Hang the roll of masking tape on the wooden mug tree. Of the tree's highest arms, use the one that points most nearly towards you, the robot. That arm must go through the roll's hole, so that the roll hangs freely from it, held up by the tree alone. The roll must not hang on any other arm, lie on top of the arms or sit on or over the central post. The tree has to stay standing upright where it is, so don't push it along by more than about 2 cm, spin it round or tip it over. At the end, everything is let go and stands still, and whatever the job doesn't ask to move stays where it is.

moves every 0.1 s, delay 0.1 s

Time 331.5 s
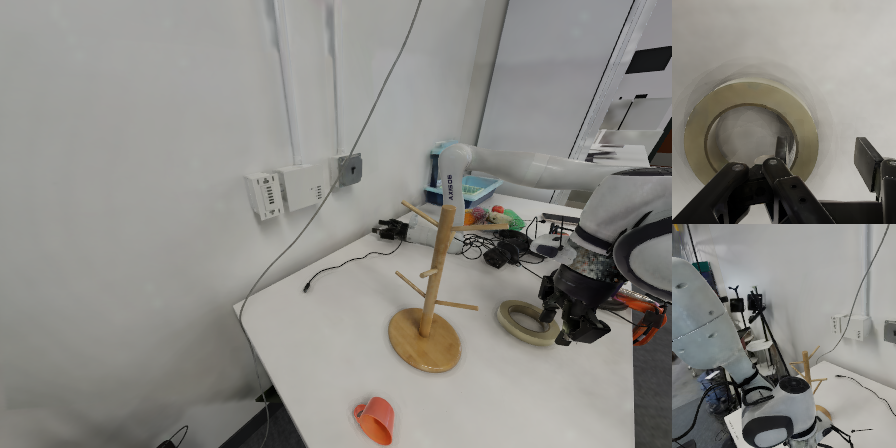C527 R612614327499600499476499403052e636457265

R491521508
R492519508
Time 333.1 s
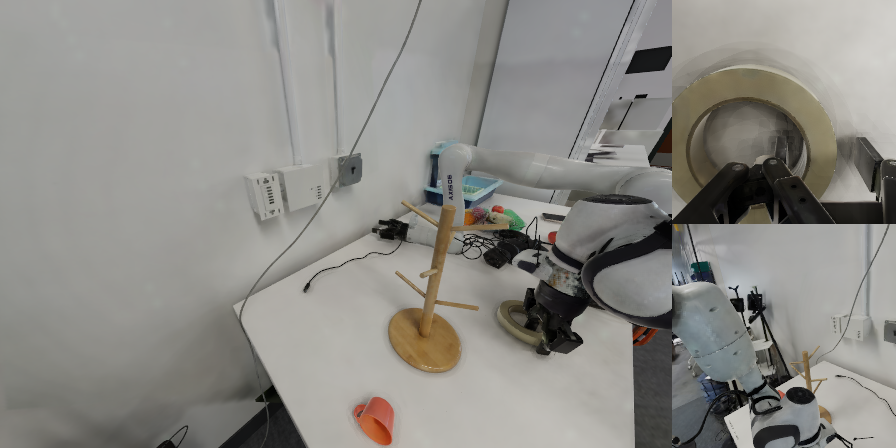C527 R609625330499600499475499403052e631466272

R502498499
R501498499
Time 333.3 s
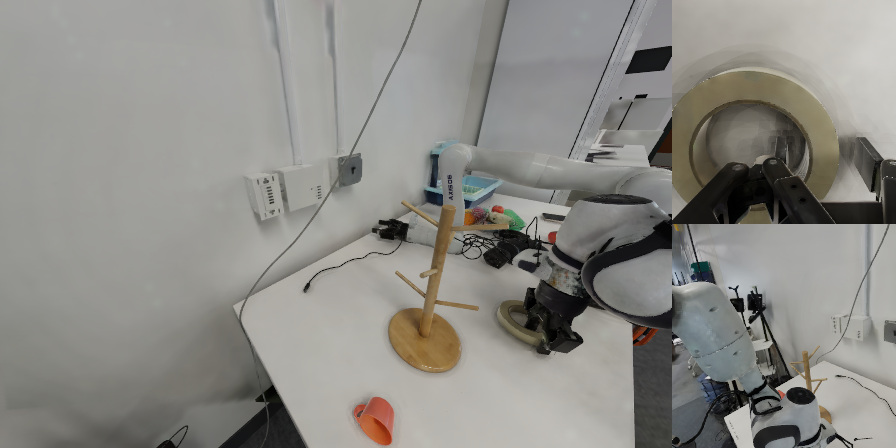C527 R609625330500600499474499403052e631466272

R500498499
R500498498
R501498499
R501498499
R501498499
R501498499
R501498499
R501498499
R501498499
R501498498
R501498498
R501499498
R501499498
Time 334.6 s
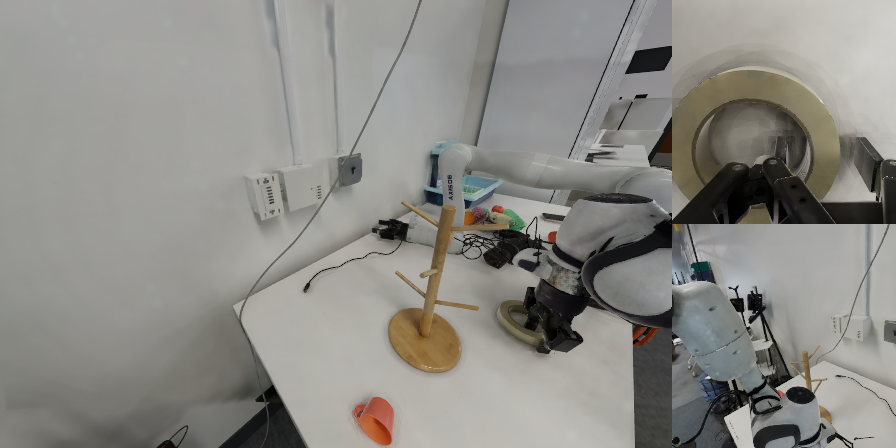C527 R609625330500600500475500403052e631465271

R501500498
hold
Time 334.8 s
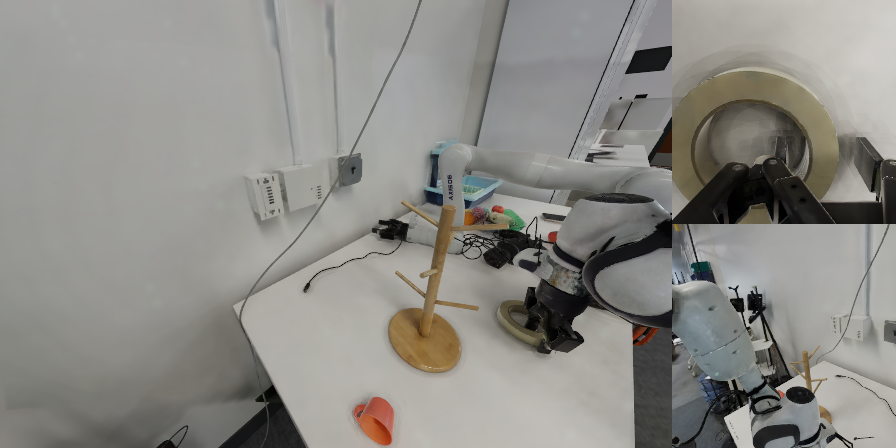C527 R609625330500600499475499403052e631465271

hold
hold
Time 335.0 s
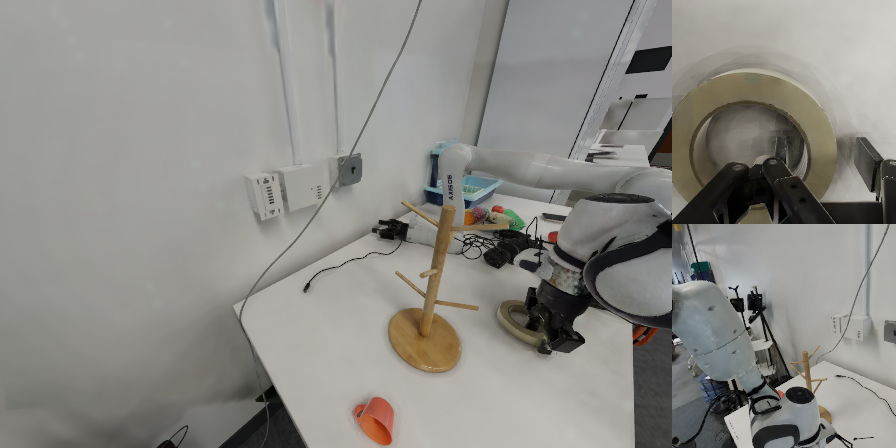C527 R609625330500600499475499403052e631465271

hold
hold
R500500500500500500460
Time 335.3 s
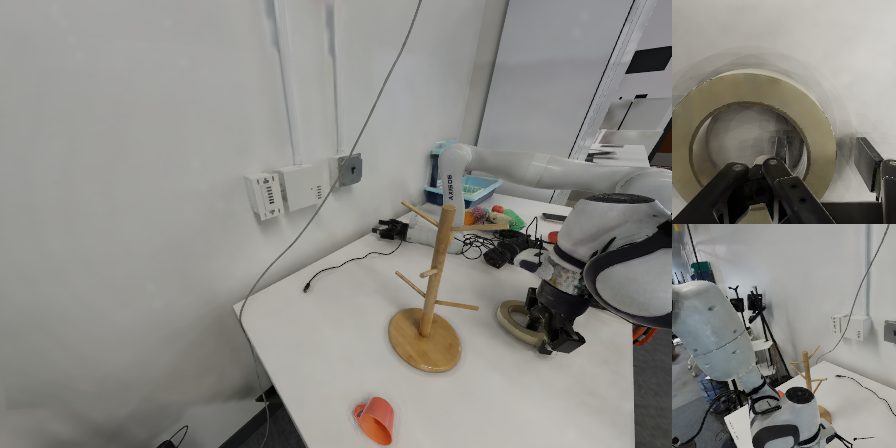C527 R609625329500600499475499403052e631465271

R500500500500500500460
R500500500500500500460
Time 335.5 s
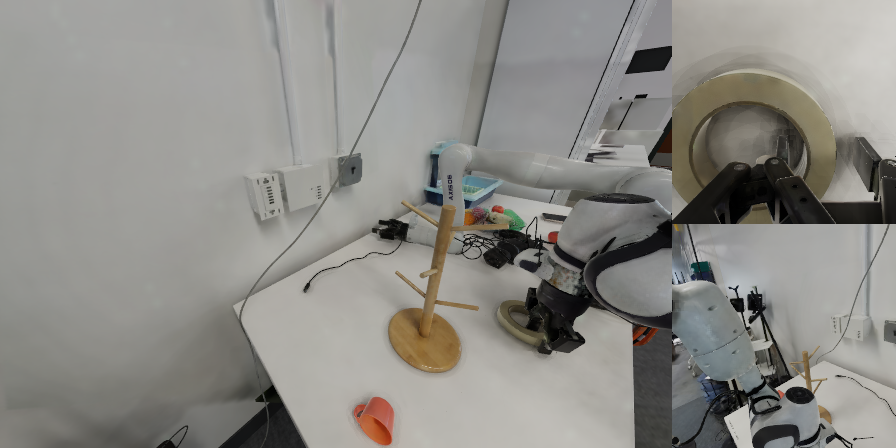C527 R609625329500600499475499403046e631465271

R500500500500500500460
R500500500500500500468
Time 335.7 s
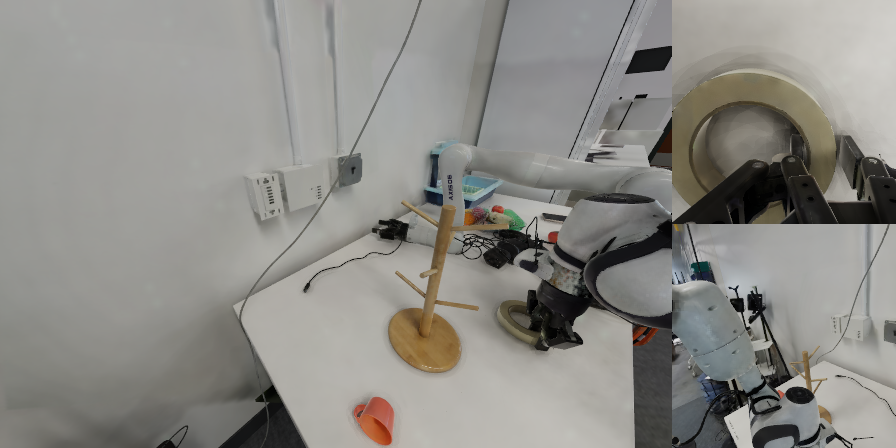C527 R609625329500600499475499403027e631465271

R500500500500500500477
R500500500500500500478
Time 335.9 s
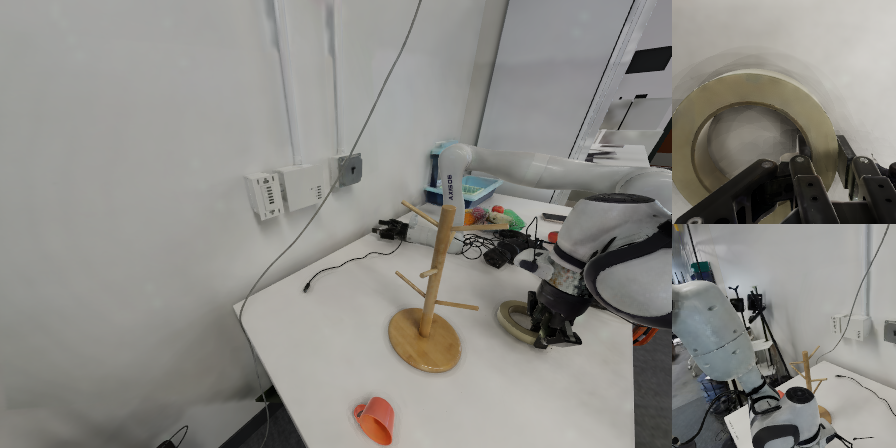C527 R609625329500600499475499403022e631465271

R500500500500500500478
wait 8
R500496500
R501492500
R501479499
R501468497
R500452491
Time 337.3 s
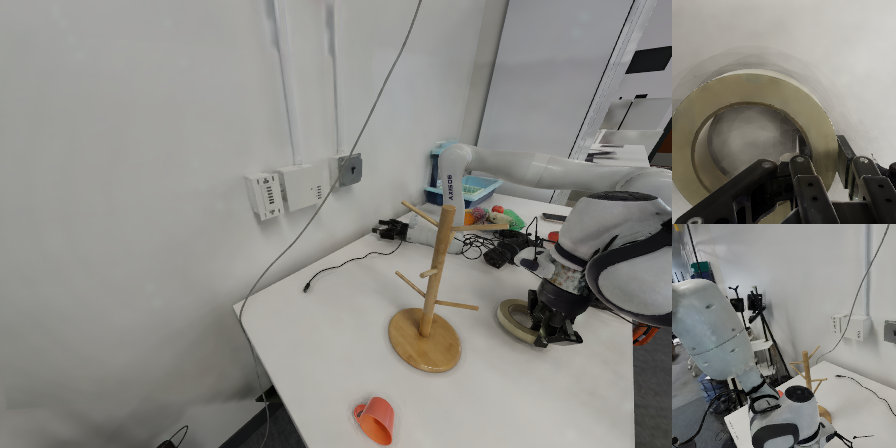C527 R609623330500600500475500403022e632463270

R498439485
R493432476500501502490
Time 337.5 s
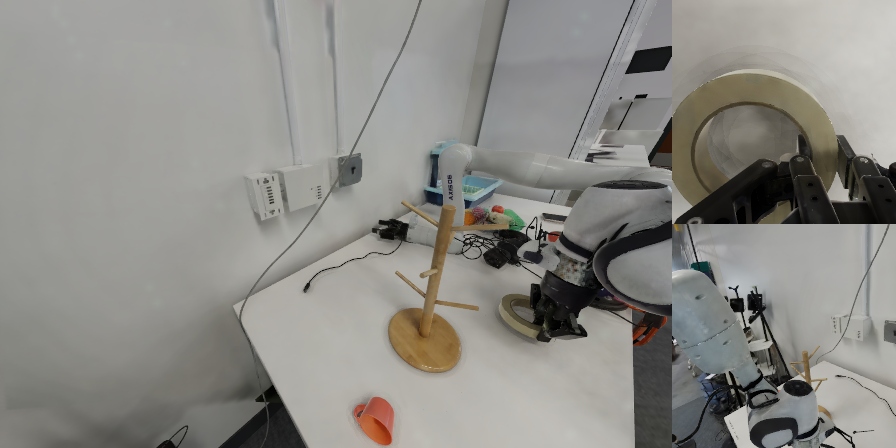C527 R609617330499600500475500403022e633460267

R489428469501502505490
R483430463504504511490
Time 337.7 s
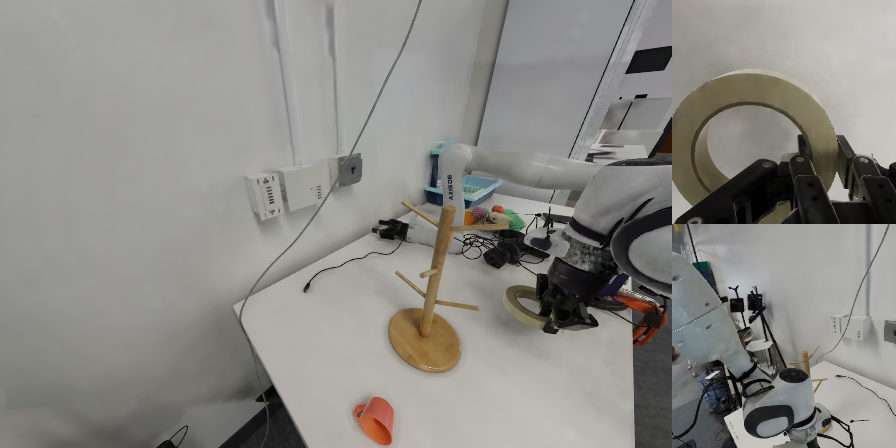C527 R608608328498600501475501403022e636453261

R479433458506505517490
R474436456508506522490
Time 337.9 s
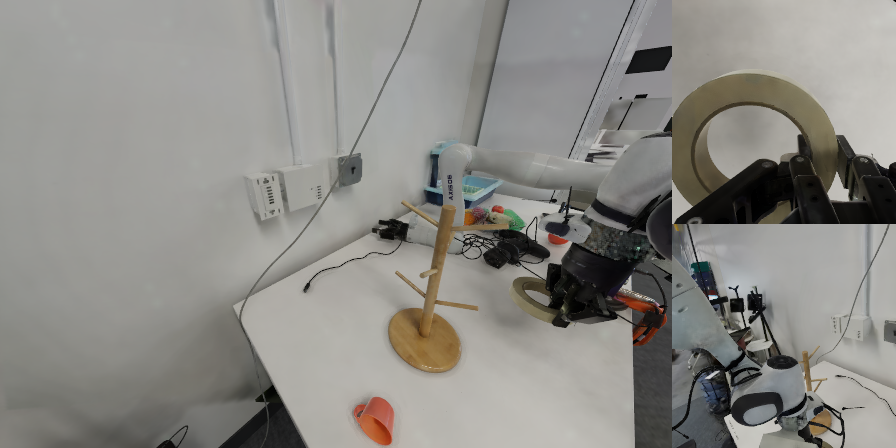C527 R606600325496600503474501404022e638448255

R475438459510505524490
R475439462511505525490
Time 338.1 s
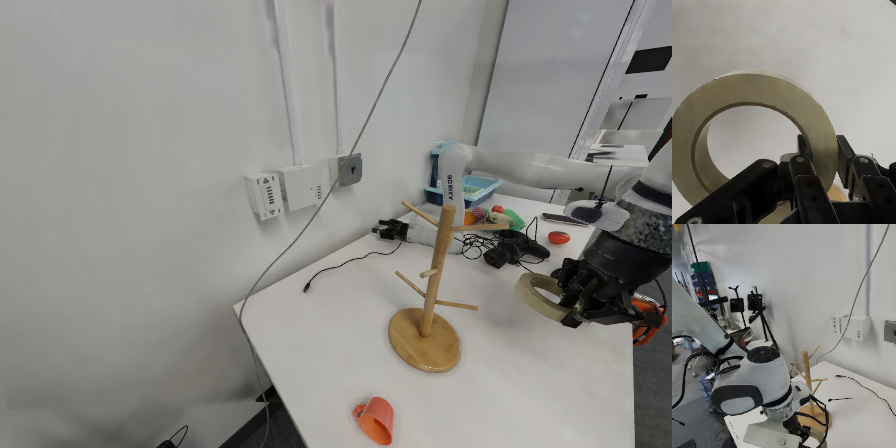C527 R600589317482598506469500405022e643442243

R473439465512505525490
R467438468513505526490e522485427
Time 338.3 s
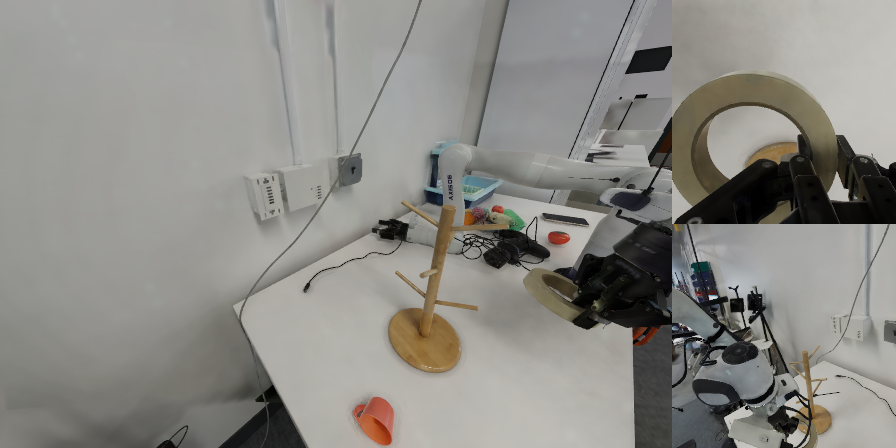C527 R597584312473596509466499406022e646439236

R462436469513505527490e525489429
R455435471512505528490e527493435
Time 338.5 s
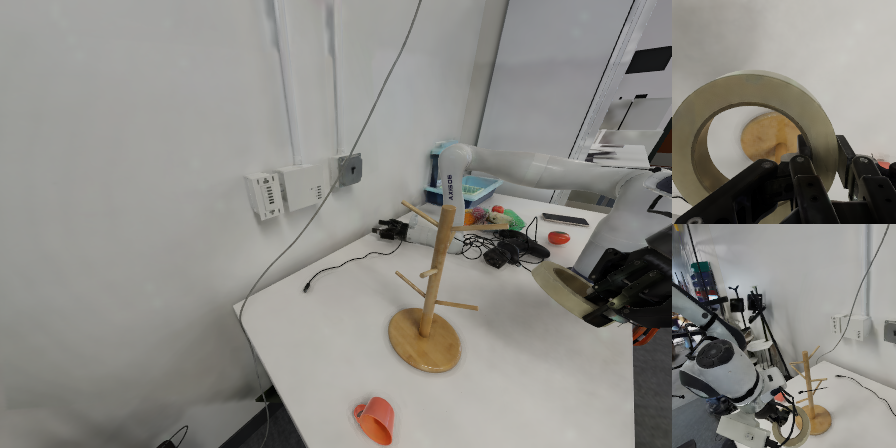C527 R592574307460590517462500408022e649436225

R451434472511504528490
R452438481510503529490
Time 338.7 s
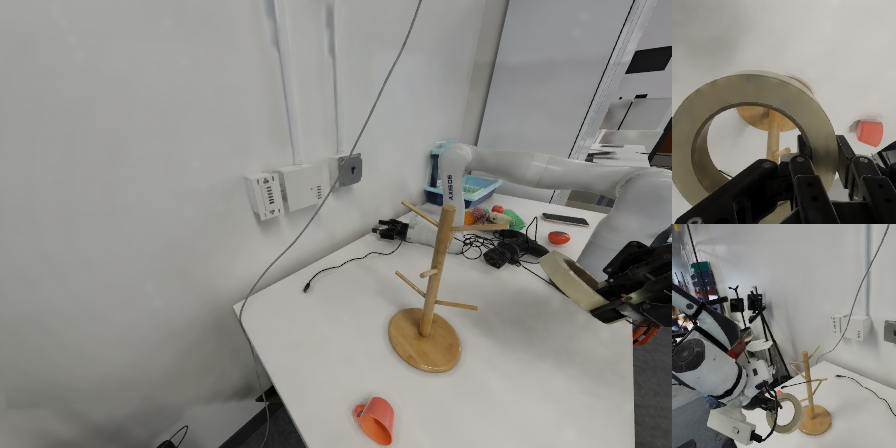C527 R586566303449583523458500409022e652435216

R454442488510503529490
R460450498510503529490
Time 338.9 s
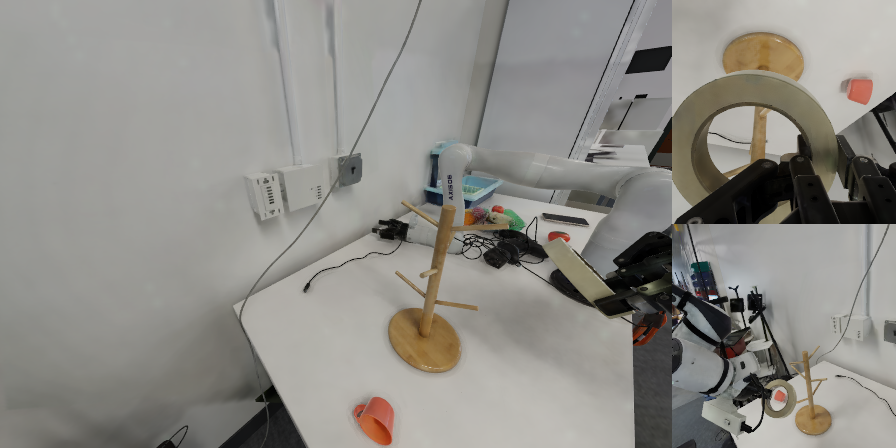C527 R579557300438573528456497410022e655434210

R464456504510503528490
R471464509509503527490
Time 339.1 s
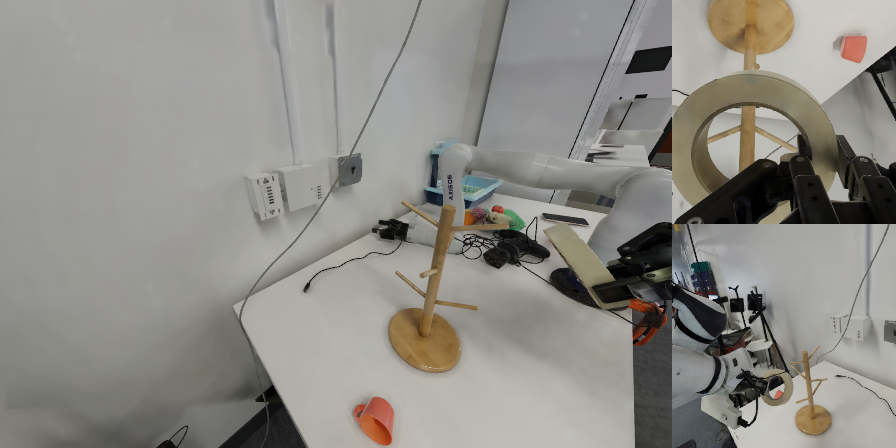C527 R573551299429563532455494411022e657435206

R477469514509503527490
R484476515507503522490
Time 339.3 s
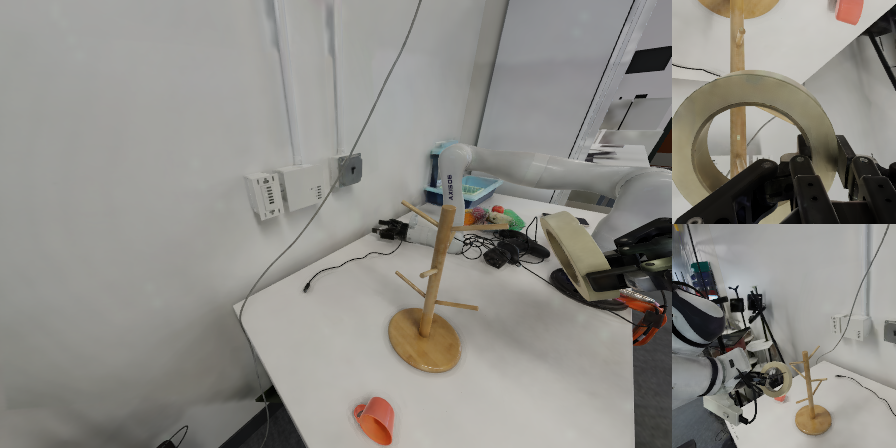C527 R569547299423554534455492411022e658435205

R490482515506503517490
R493488513505502511490
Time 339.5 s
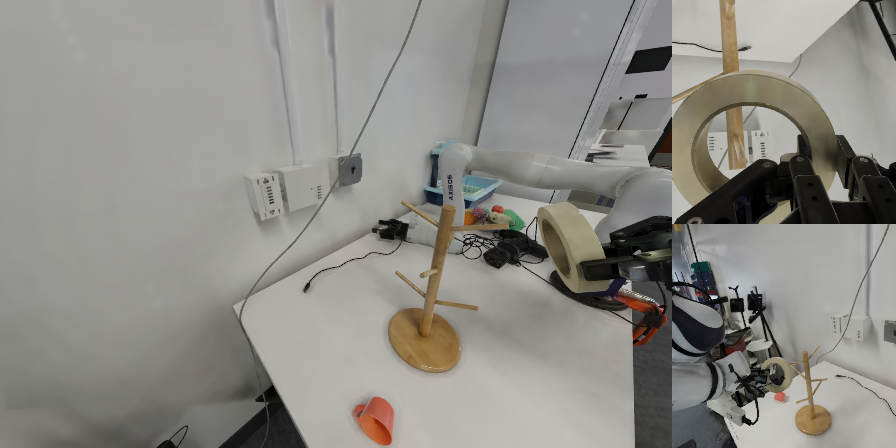C527 R567544300417544536456489411022e658435205

R494491510504502506490
R494494509503502504490
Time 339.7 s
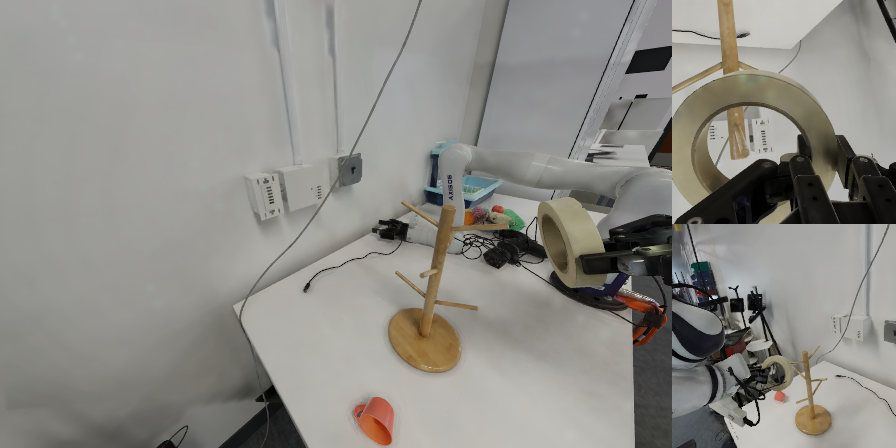C527 R567542300415538537456488411022e658435205

R494495509503502503490
R494495508503501503490
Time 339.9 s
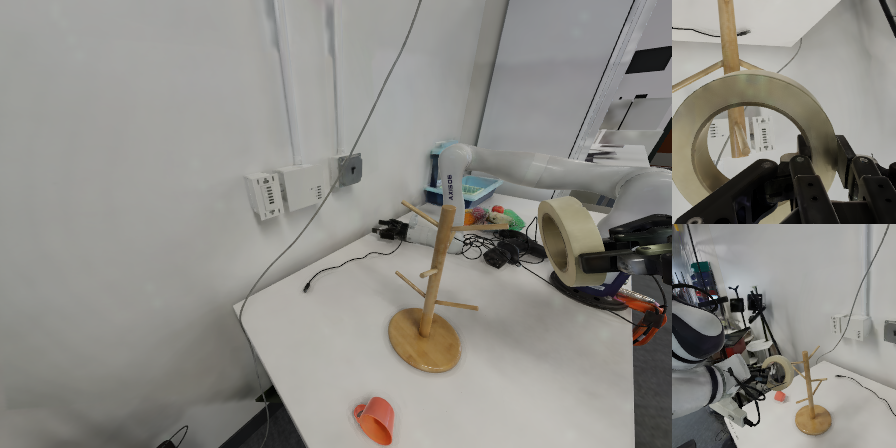C527 R567542301415537537456487411022e658435205

R494495508503501503490
R495497508
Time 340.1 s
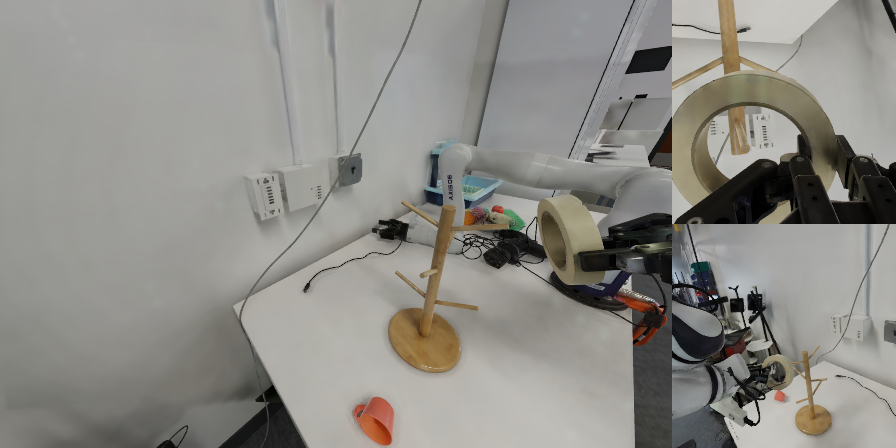C527 R566541301415536538455488411022e658435205

R497499507
R497499506
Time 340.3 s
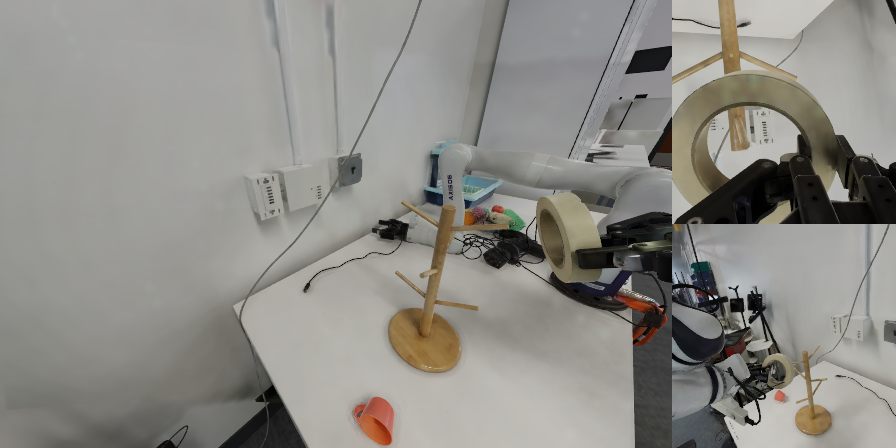C527 R566541301414535539455488411022e658435205

R498499505
R498499503
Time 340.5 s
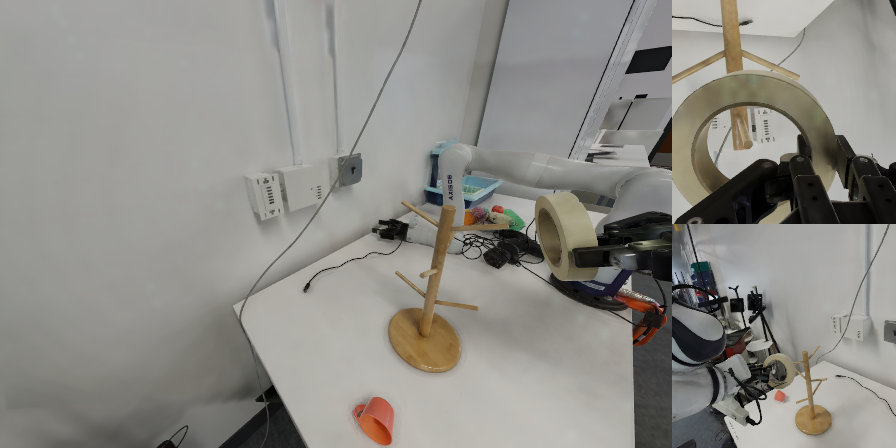C527 R566541302414534539455489411022e657435206

hold
hold
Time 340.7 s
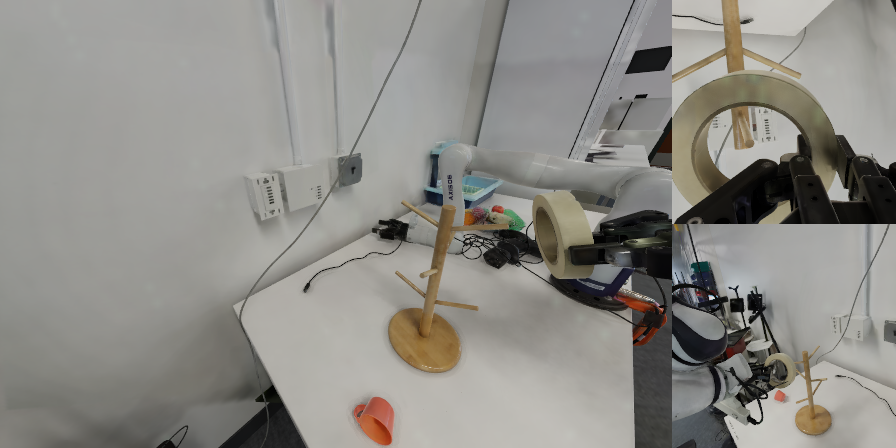C527 R565540303414534539455489411022e657434207

hold
hold
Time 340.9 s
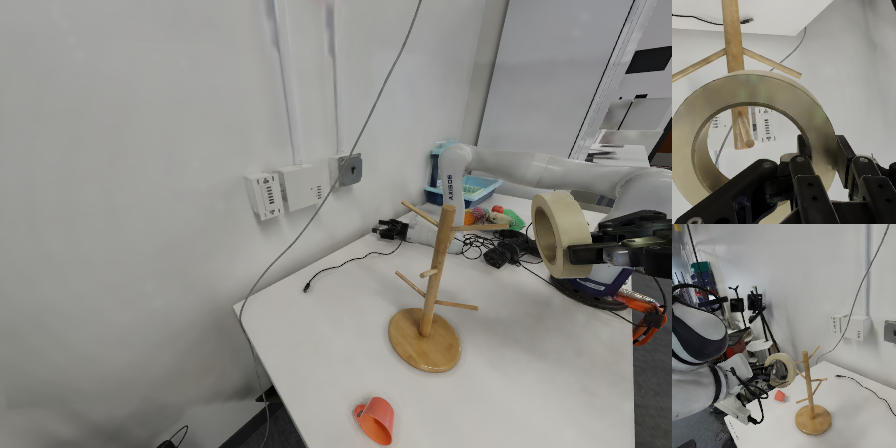C527 R565540303414534539455489411022e657434207

hold
R490507507
R480514515
R476517518
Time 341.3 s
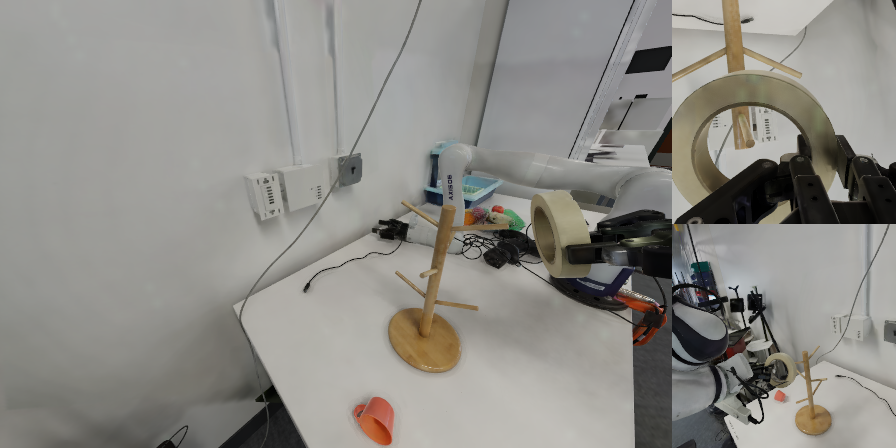C527 R564541304414533540455489412022e656434208

R470523521
R469525521
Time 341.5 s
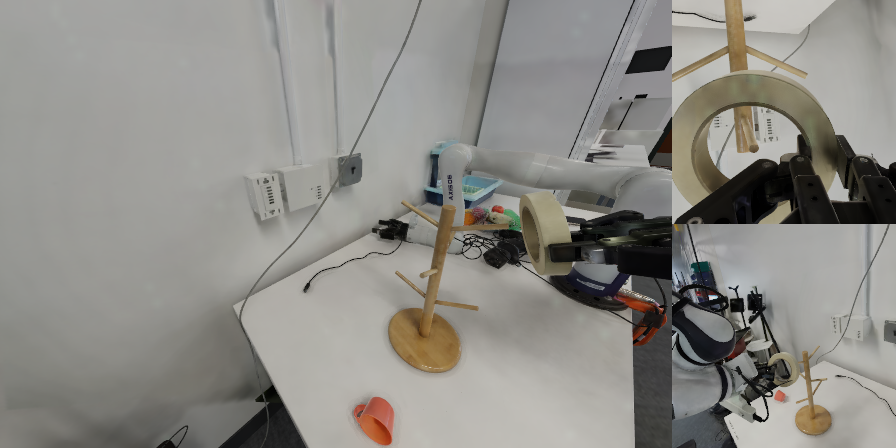C527 R562542307415533540454489412022e654434213

R471523520
R474520518
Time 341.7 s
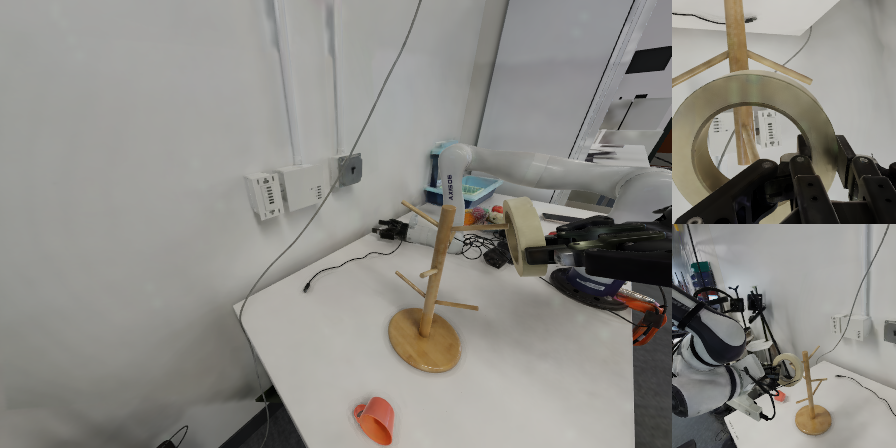C527 R559544309415533540454489412022e652435218

R478516515
R482511511
